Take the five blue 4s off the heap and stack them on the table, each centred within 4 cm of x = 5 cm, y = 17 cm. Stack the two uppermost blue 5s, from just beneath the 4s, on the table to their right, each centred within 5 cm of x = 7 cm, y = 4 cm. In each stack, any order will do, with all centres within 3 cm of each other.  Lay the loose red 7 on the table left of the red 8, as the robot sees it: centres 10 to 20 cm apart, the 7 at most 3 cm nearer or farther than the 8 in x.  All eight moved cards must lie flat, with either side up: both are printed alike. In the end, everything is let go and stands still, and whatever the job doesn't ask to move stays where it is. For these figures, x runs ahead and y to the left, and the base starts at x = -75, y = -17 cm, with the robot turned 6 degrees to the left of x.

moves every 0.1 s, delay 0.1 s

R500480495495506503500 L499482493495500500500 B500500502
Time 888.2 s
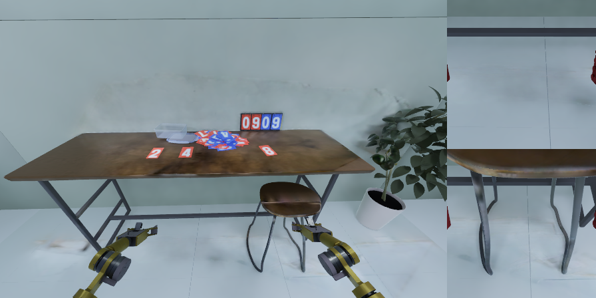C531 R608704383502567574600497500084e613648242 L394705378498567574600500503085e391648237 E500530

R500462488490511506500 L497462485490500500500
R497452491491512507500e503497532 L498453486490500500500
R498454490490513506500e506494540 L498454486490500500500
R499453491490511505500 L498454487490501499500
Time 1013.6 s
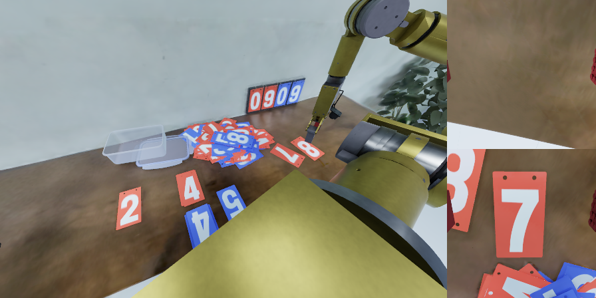C549 R586607354507599491435497424081e649531335 L350620260500600500581500558084e360596224 E465548

hold
hold
hold
hold
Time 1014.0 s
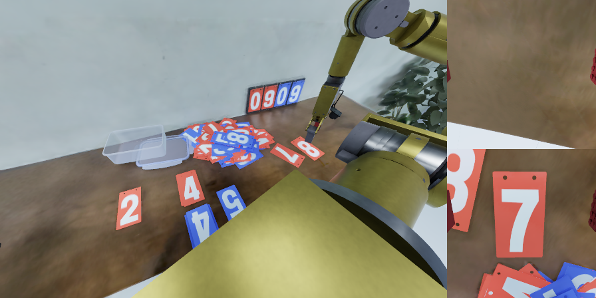C549 R586607354507599491435497424081e649531335 L350620260500600500581500558084e360596224 E465548

done
